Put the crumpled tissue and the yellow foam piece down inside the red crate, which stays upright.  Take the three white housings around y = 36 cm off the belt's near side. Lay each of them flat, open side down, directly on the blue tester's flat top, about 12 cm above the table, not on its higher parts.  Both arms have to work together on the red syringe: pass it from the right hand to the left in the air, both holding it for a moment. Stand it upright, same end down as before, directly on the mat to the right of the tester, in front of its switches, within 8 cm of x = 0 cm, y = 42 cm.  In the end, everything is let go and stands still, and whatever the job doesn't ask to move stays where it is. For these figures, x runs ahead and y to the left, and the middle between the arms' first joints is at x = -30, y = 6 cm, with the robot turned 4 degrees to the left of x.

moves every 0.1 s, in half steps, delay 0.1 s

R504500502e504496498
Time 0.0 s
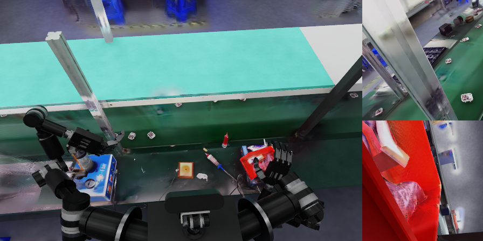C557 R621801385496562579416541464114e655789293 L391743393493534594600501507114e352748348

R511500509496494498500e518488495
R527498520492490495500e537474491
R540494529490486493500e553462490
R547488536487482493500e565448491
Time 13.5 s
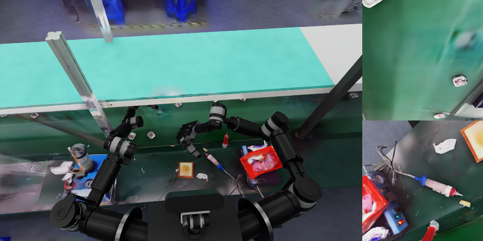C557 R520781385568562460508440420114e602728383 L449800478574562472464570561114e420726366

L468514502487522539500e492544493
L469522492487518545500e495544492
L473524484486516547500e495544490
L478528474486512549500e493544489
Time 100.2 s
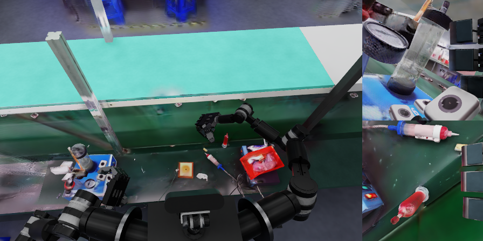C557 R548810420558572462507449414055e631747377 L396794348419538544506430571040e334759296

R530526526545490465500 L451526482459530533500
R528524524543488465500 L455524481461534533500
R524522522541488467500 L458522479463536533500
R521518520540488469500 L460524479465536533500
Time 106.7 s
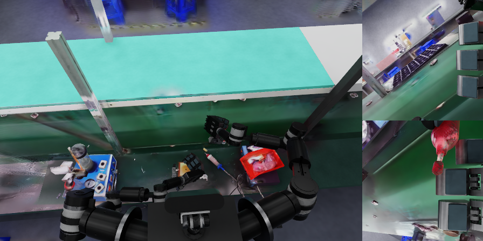C557 R567808428588547508509500400011e633745377 L496812379448503585585505552054e411788324

R440492473 L553528518479522510500
R434490471 L557528514477522510500
R425490464 L566518507477524510500
R419490460498500502500 L572510502477524512500
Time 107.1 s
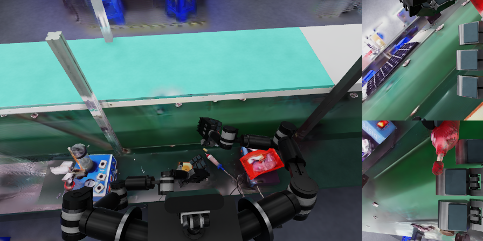C557 R554806422588547508509500400011e620747378 L507818382462513592592519535054e418780335

R409490453 L575494490481518511500
R404492446 L574480480485514507500
R402496442500496500500 L560470475496504500500
R402498442500494500500 L544466473504494496500
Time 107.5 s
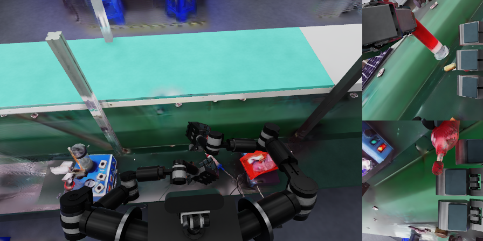C557 R536804412587548507509499400011e602749377 L522817380472522593594528521054e431770341

R412500447500492500500 L517474483515486493500e508498495
R422502450502492500500 L499482492521480490500e489514491
R433502457502494500500 L479496510527478488500
R441502463500494500500 L469506518527476486500
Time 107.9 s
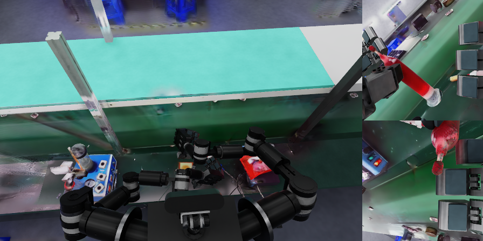C557 R518804402587548512513500401011e586750372 L525812377462514591592519535054e434770338

R450502470500494498500 L464512521525476486500
R458502473 L464514521523478488500
R469500480500496500500 L473510516517484491500e481522483
R479500486 L481508513512488495500e488510493
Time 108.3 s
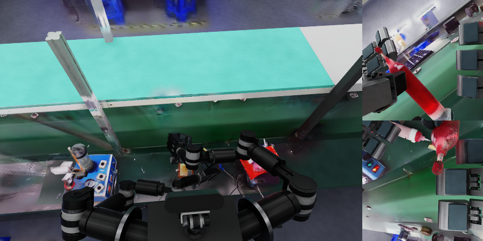C557 R509805396587547514516499401011e577751367 L518814381448504585585503552054e428779332

R490502493 L491504507506494498500
R496500498
hold
hold
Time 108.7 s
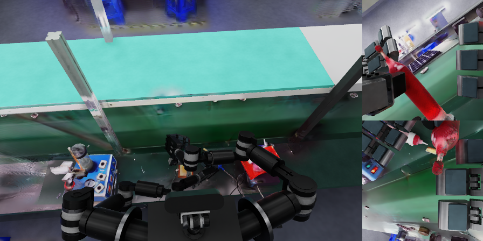C557 R507805395587547515517499402011e575751366 L516814382444501583583500556054e427780331

hold
L493500512
L486500521
L477500532
L473498540
L475500538
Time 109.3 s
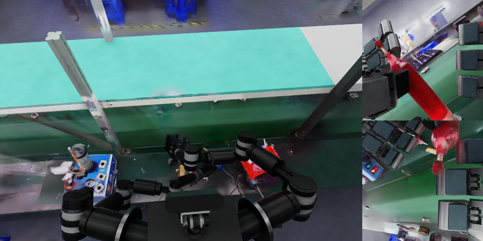C557 R507805395587547515517499402011e575751366 L512815388444501583583500556054e423779334

L479500535
L488500525500502500489
L493500517500502500489
L499500510500500498493
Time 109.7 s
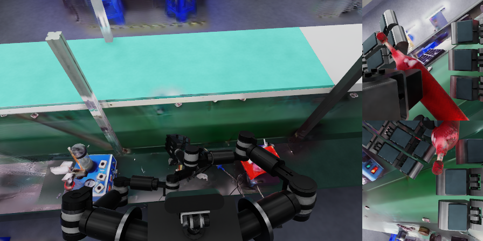C557 R507805395587547515517499402011e575751366 L509815393445501584584500555044e420779337

L501500508500500498489
L502500506500500500492
L502498504500500500489
L502498504500500500491
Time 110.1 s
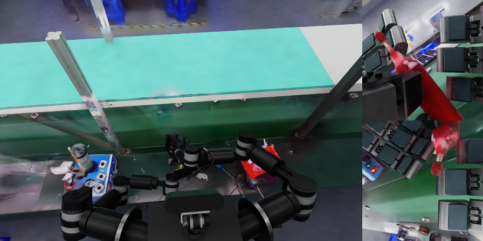C557 R507805395587547515517499401011e575751366 L509815395445501584584500555022e419778337

L502500502500500500489
hold
hold
hold
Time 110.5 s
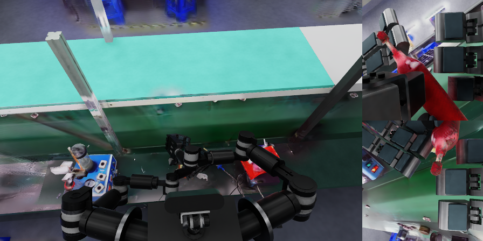C557 R508805395587546515517500401011e575751366 L509815395445501584584500555011e419778337

hold
R500502498
hold
R500500498500500500520
R500500498500500500520
R500500498502500500521
R498500496502500500514
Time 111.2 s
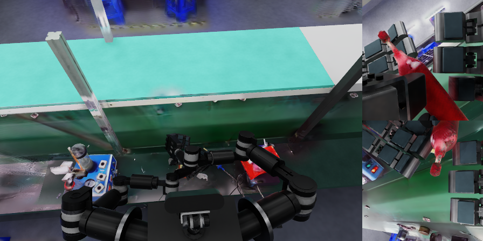C557 R507805395587547515517500401036e575751366 L509815395445501584584500555010e419778337

R487498493500500500514
R475494492500500500509
R459490491
R447488490
